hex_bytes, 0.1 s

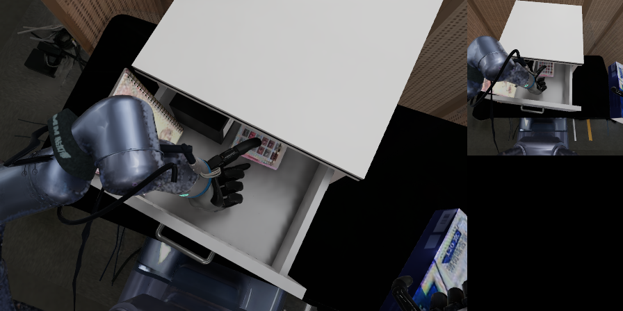R 247 445 -79, 1 97 25, -70 -17 69, 51, tips -9 95 121, -21 136 143, -21 85 84, -35 80 71, -51 87 61. L 32 563 136, 79 26 56, -14 96 -24, 81, tips -17 87 130, -11 154 138, 6 84 83, 22 84 71, 39 90 64. Camera 1050, 0 97 24, 100 0 0

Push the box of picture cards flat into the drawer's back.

800800800800800800ABF8008008008008008008008008008008008008008008007F47F0823800800800154800800800800800800800800800800800800800800800
